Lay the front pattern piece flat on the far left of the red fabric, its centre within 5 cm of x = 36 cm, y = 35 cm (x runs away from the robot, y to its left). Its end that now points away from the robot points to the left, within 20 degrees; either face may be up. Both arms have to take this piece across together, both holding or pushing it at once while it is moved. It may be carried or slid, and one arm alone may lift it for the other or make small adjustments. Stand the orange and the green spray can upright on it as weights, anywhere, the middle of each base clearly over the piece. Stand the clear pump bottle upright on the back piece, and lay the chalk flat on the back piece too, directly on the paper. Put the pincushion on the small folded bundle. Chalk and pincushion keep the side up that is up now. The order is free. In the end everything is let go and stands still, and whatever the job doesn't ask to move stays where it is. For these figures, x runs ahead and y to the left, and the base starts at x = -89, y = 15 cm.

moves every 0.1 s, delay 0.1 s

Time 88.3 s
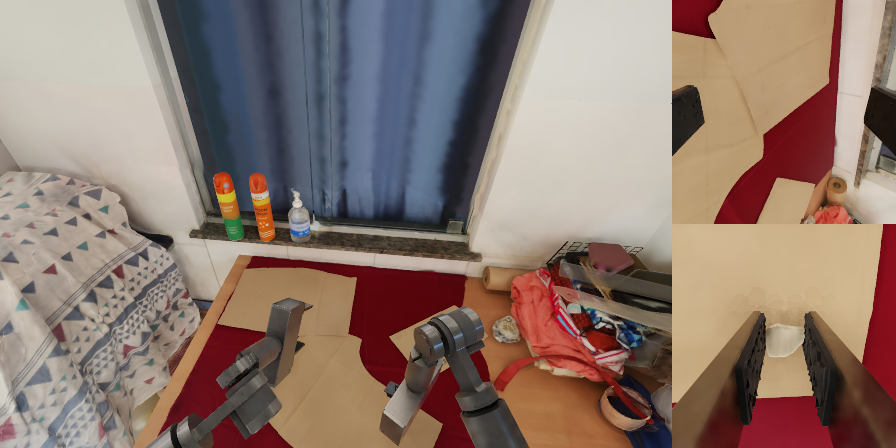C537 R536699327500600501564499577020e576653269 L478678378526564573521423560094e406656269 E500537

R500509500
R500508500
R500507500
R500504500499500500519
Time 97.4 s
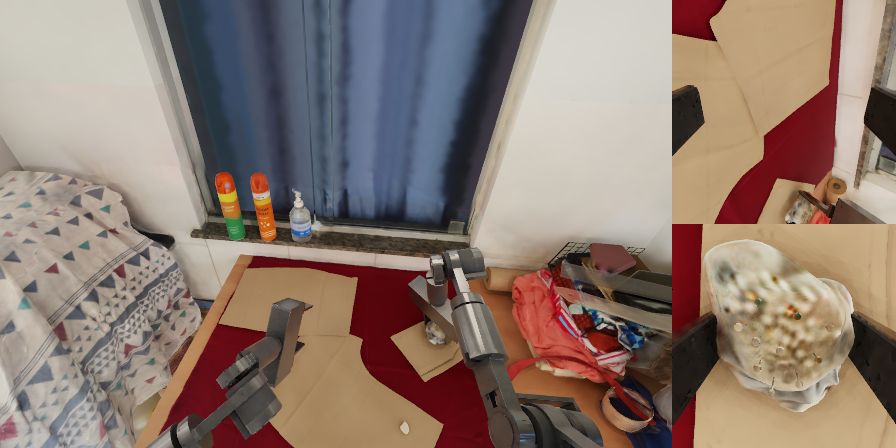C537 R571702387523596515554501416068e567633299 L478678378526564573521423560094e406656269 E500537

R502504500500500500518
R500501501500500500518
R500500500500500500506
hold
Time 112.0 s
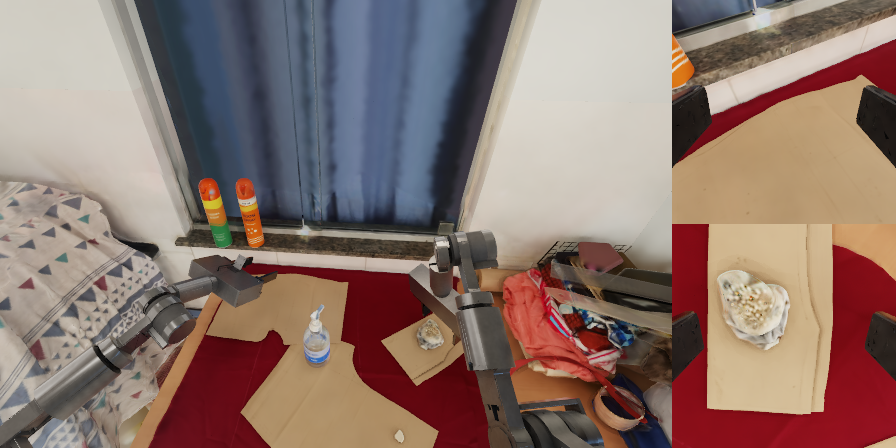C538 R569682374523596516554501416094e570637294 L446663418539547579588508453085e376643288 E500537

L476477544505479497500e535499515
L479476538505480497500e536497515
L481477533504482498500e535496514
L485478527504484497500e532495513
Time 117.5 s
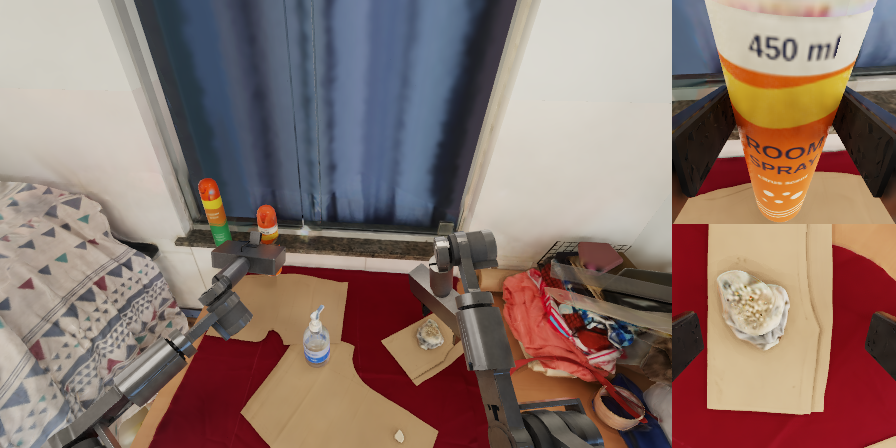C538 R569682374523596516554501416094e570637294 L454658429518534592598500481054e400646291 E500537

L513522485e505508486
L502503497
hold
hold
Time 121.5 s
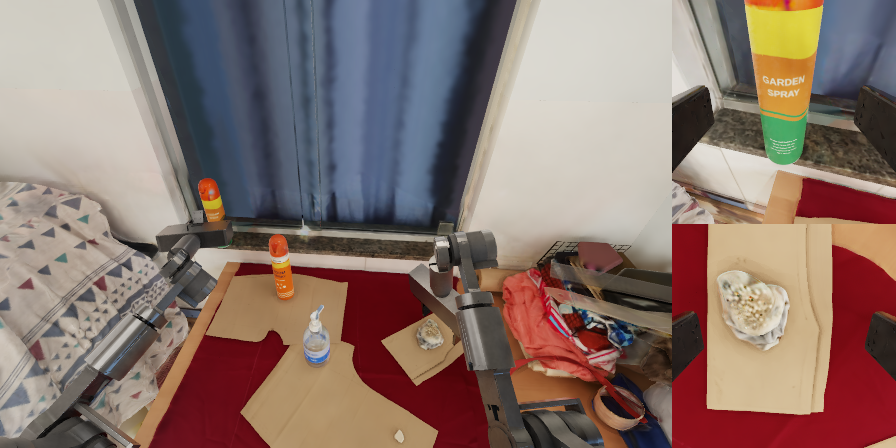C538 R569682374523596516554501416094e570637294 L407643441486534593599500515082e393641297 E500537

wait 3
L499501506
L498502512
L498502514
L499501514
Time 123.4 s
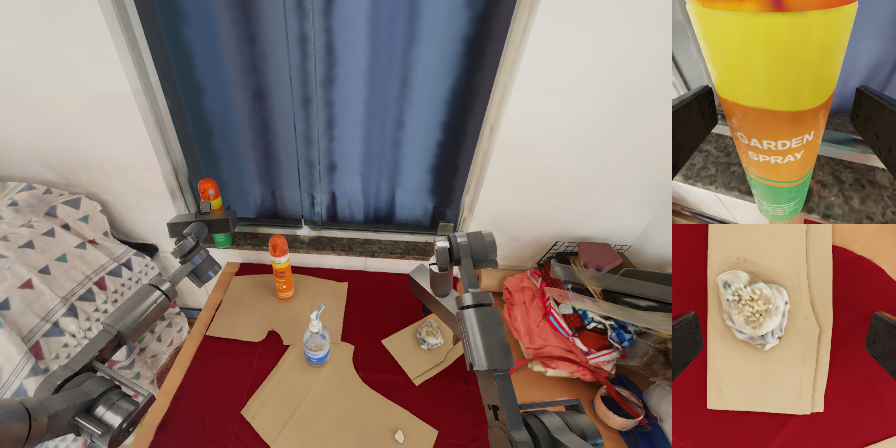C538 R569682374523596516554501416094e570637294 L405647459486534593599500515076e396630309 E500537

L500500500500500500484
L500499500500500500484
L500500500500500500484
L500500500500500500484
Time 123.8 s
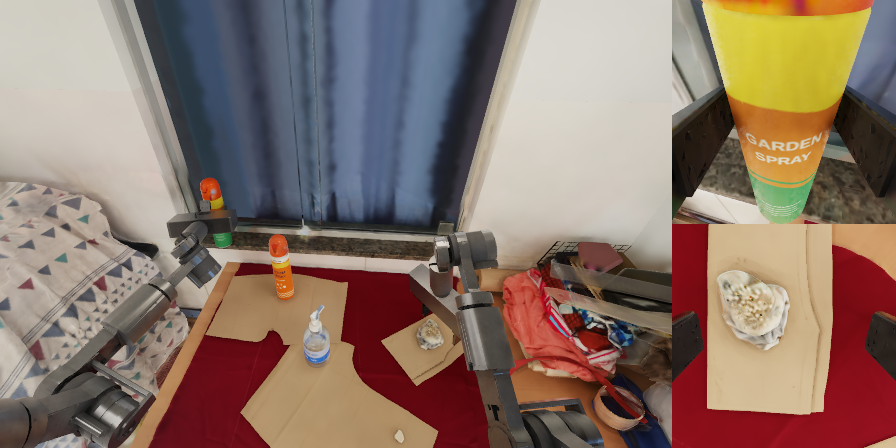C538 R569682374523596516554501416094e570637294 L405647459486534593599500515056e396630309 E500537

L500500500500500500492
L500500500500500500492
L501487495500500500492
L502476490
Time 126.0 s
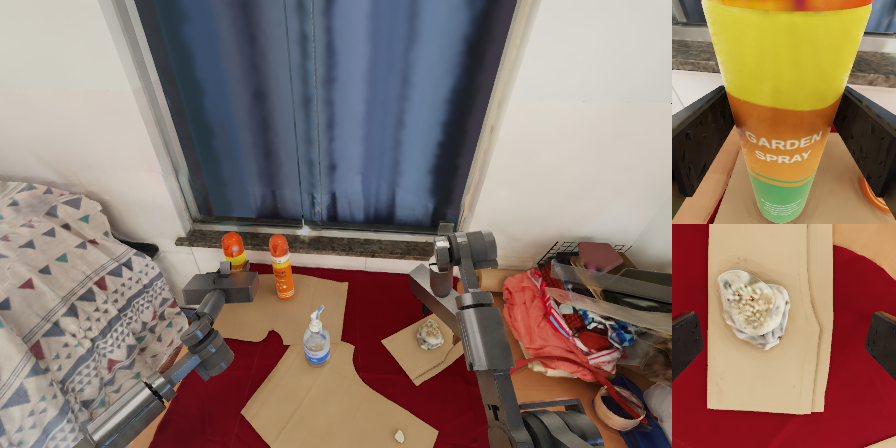C538 R569682374523596516554501416094e570637294 L428668419496535594600499505056e393654276 E500537

hold
hold
L500506500
L500512500
L500514500
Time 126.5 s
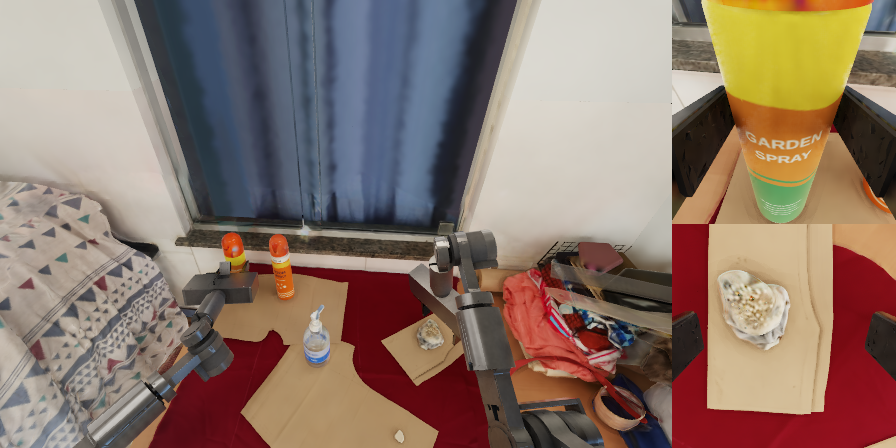C538 R569682374523596516554501416094e570637294 L427669419496534594600500505056e393654276 E500537

L500508500
L500505500
L500505500
L500503500500500500526
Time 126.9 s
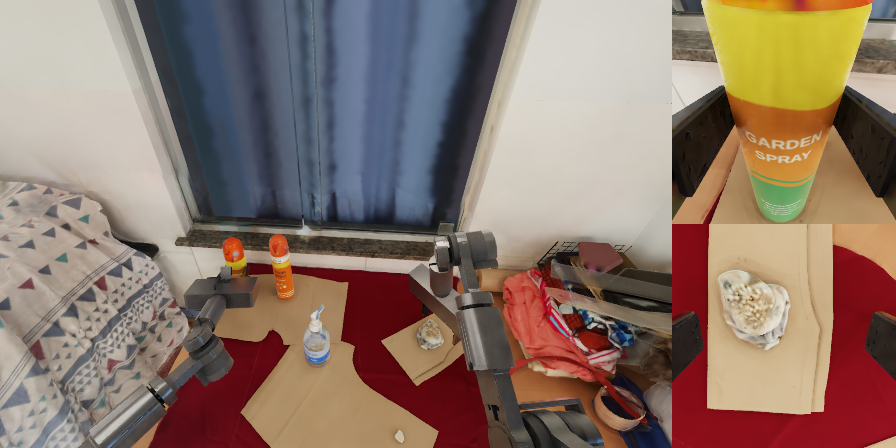C538 R569682374523596516554501416094e570637294 L427673419496534594600500505056e394654275 E500537

L500501500500500500526
L500501500500500500512
hold
hold
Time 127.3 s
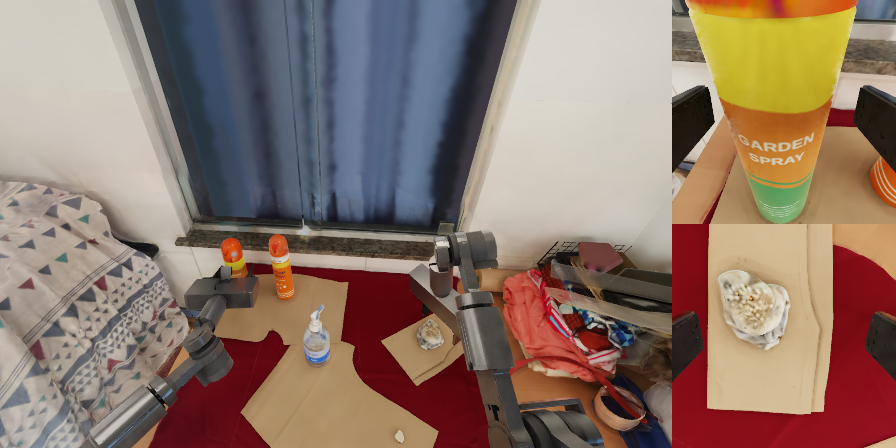C538 R569682374523596516554501416094e570637294 L427673419496534594600500505082e393654274 E500537

hold
L501489486
L501478473
L501475469
L502476468
L493479472499500500512
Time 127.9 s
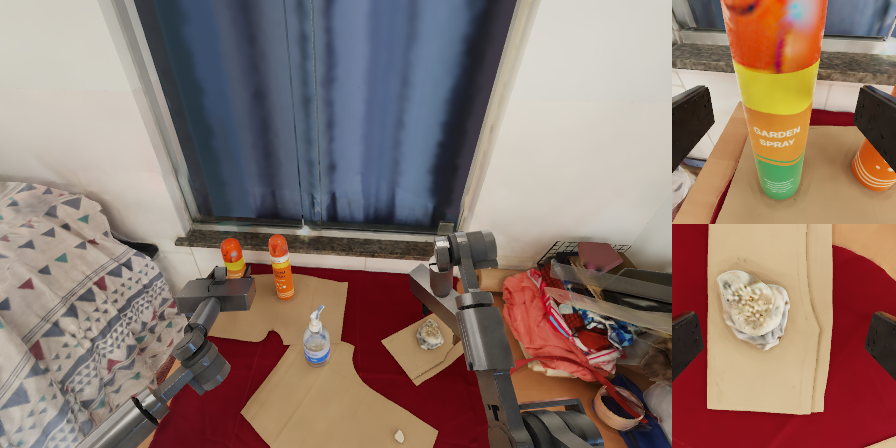C538 R569682374523596516554501416094e570637294 L428662407496533594600499505082e390656268 E500537

L485478475500500500512
L482479476
L482478476
L490489487
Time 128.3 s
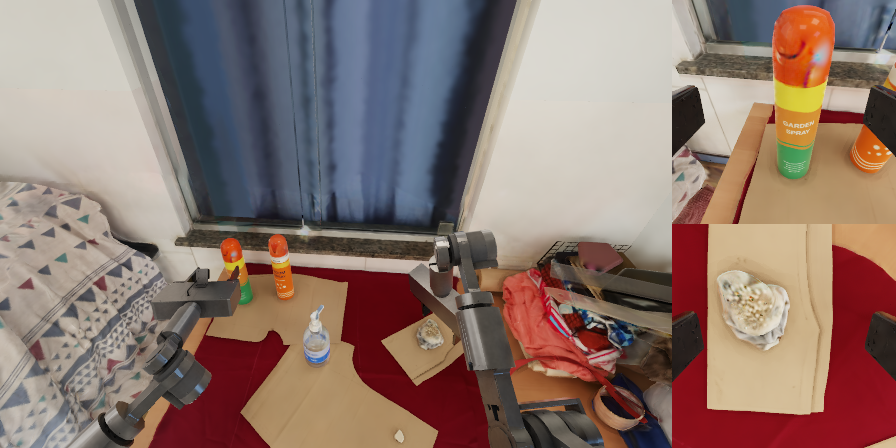C538 R569682374523596516554501416094e570637294 L422653398496533594600500505093e386657263 E500537

L498498497
hold
hold
hold
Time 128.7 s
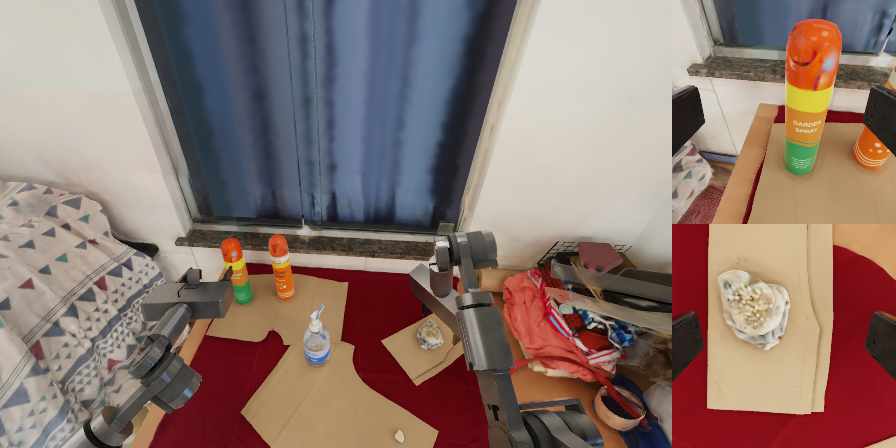C538 R569682374523596516554501416094e570637294 L420651396495533594600500505093e383657262 E500537

hold
hold
hold
hold
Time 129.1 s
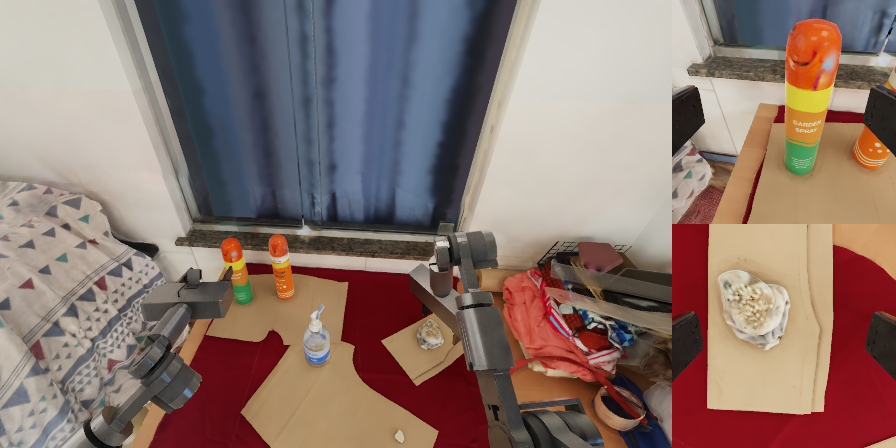C538 R569682374523596516554501416094e570637294 L420651396495533594600500505093e383657262 E500537

hold
hold
hold
hold
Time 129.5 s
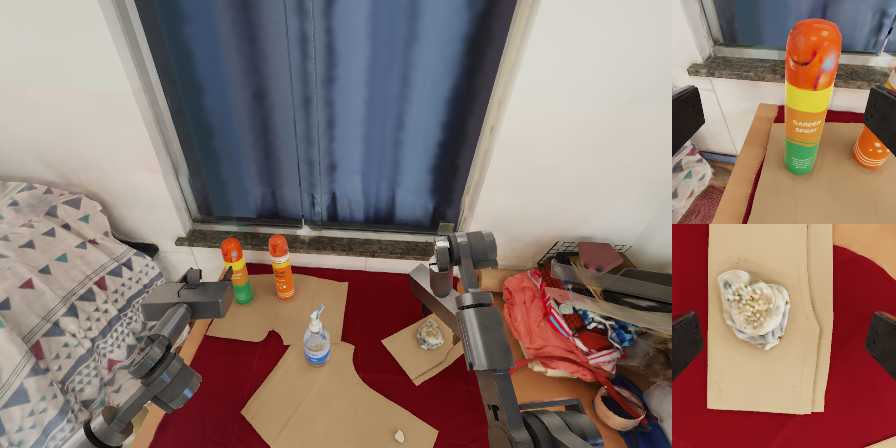C538 R569682374523596516554501416094e570637294 L420651396495533594600500505093e383657262 E500537

hold
hold
hold
hold
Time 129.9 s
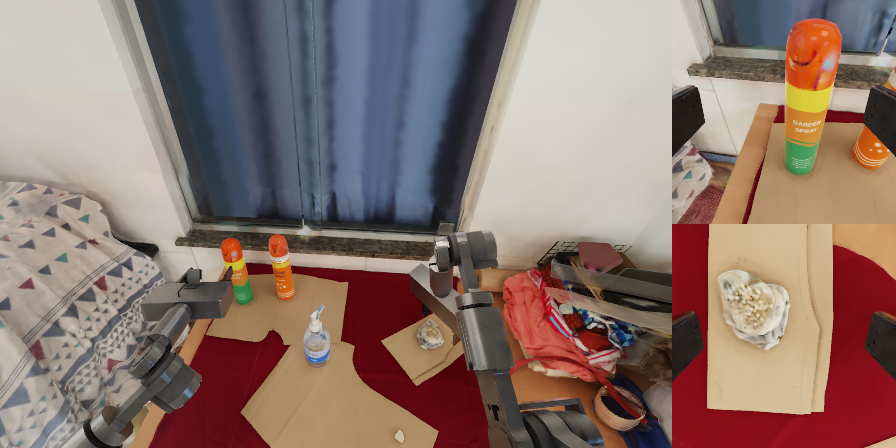C538 R569682374523596516554501416094e570637294 L420651396495533594600500505093e383657262 E500537

done
